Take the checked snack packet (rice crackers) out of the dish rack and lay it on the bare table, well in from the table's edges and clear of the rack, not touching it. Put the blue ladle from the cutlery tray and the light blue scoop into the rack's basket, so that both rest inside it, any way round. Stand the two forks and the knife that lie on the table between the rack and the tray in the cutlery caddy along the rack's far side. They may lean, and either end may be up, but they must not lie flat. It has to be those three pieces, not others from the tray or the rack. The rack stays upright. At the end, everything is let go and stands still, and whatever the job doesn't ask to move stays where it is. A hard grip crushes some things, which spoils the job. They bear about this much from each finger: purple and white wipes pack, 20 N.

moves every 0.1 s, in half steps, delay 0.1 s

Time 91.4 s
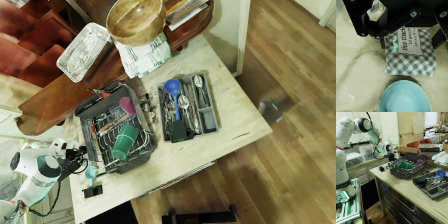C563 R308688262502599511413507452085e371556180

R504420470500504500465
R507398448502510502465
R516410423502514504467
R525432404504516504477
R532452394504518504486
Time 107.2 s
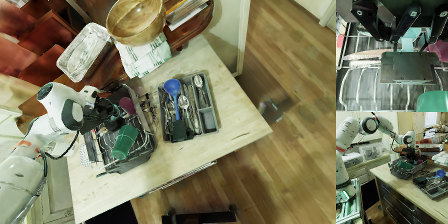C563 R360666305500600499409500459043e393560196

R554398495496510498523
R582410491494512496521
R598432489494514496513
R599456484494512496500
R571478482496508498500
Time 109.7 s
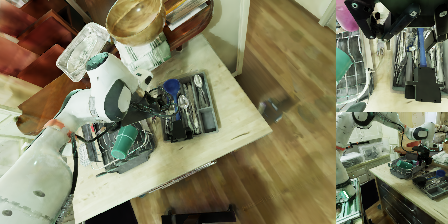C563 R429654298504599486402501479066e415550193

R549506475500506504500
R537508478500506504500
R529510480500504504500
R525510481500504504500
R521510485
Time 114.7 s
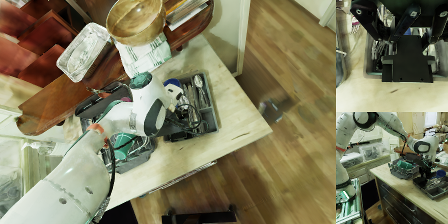C563 R445674290502599485401499485046e420553196

R500464500
R500426498
R502388496
R503396490
R505416486
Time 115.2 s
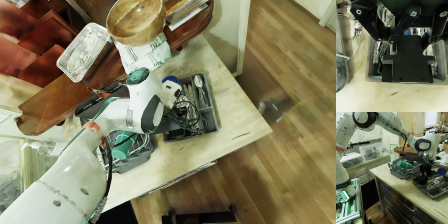C563 R444669293501599486401499484046e420552195

R509446479
R509470477
R511478477496500496490
R509480477
R509478479
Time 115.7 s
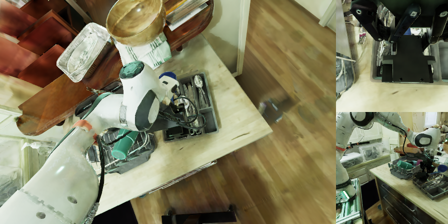C563 R444663293500599486401498485046e420550193

R507480482
R503486486
R499492490
R498500492
R498504496
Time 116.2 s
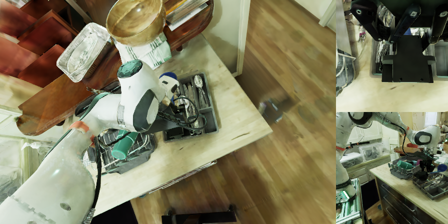C563 R446660290502599485401499484046e421548192

R498504500
R500504504
R500502506
R502500508
R502500508
R502500508
R500500508
R500502508
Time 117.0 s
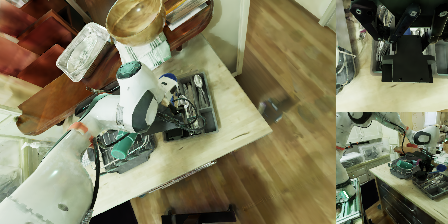C563 R445660289502599484401499484046e420547191

R500502506
R500502504
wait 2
R478472497500496502490
R457444490502494502490
R433430482502492502490
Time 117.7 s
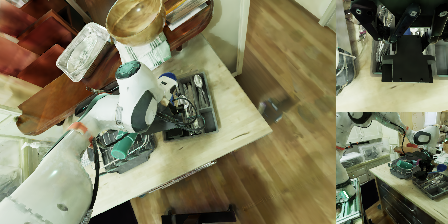C563 R444659290502599485401500484046e420547191

R418428470500492504490
R411434455498494504490
R435456454496496504490
R437464451494496504490
R433466450494496504490
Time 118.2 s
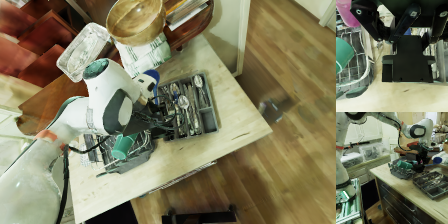C563 R431648290502599489402500480046e416540185

R423464448494496504490
R437470455496498502490
R433468454496498502490
R431468452494498502490
R421466450494498504490
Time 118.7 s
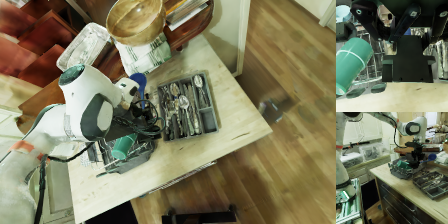C563 R418643286501599489403499478046e413536180

R440472457494498502490
R435474455
R433474454496498502490
R421472452
R440476457
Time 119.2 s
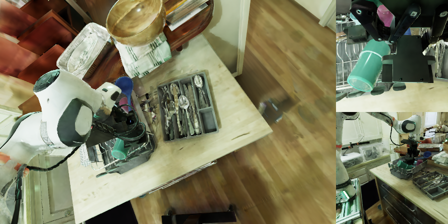C563 R404639282500599488403498476046e410533176

R438476457496498502490
R433478456
R423478452494496502490
R440482457
R438482457
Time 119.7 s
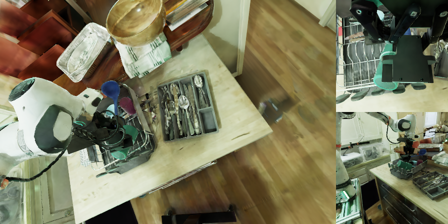C563 R390636278499599488403497475046e408531172

R434484458
R423484456496498500490
R442486461
R438490459
R436496459498498500490
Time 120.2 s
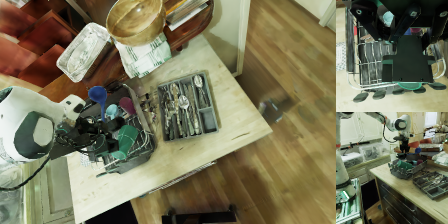C563 R376634274499599488404496473046e405530170

R426498458
R444498465
R444514469504496500490
R446532473508494500490
R440546471510492499490
